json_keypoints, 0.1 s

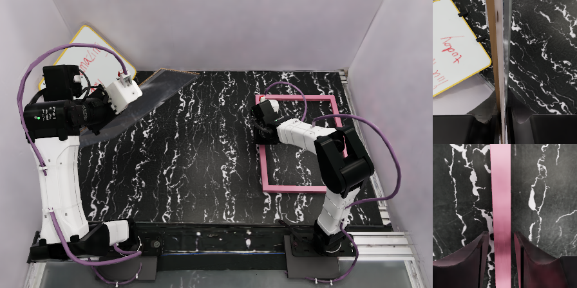R 382 -144 39, 56 -1 -83, -2 -100 1, 31. L 256 310 360, 66 -26 -71, -70 -55 -46, 5. Camera -189 33 957, 51 0 -86, 0 -100 0
{"right": {"points": [314.7, -142.1, 138.4, 382.2, -118.6, 38.7, 381.4, -169.2, 39.1]}, "left": {"points": [176.7, 340.7, 444.6, 247.4, 303.3, 354.3, 264.7, 316.8, 365.7]}}

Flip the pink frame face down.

{"right": {"points": [323.3, -140.6, 150.1, 399.5, -114.6, 57.5, 398.7, -166.1, 56.7]}, "left": {"points": [178.7, 342.5, 449.7, 248.8, 325.7, 353.2, 263.9, 330.6, 365.4]}}
